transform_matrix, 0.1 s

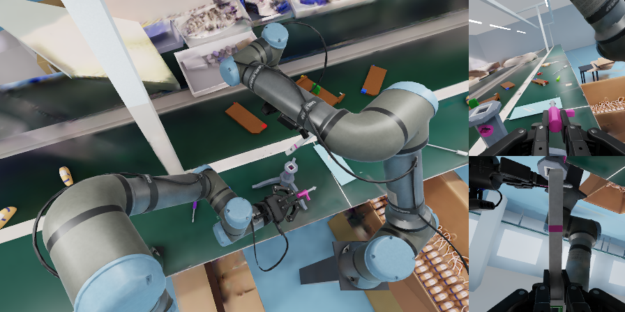R 352 -177 323, -86 -45 -21, 50 -82 -28, 17. L 217 -177 139, 45 -88 -15, -88 -40 -24, 18. Camera -80 39 1008, 46 1 -89, -1 -100 -2
right matrix: 0.046 0.501 -0.864 0.352 0.354 -0.817 -0.455 -0.177 -0.934 -0.285 -0.214 0.323; gripper: 0.017
left matrix: -0.152 -0.882 0.446 0.217 -0.244 -0.404 -0.882 -0.177 0.958 -0.243 -0.154 0.139; gripper: 0.018

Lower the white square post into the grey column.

right matrix: 0.009 0.545 -0.838 0.326 0.116 -0.833 -0.541 -0.155 -0.993 -0.092 -0.071 0.317; gripper: 0.000
left matrix: -0.153 -0.881 0.447 0.217 -0.244 -0.405 -0.881 -0.177 0.958 -0.244 -0.153 0.139; gripper: 0.000
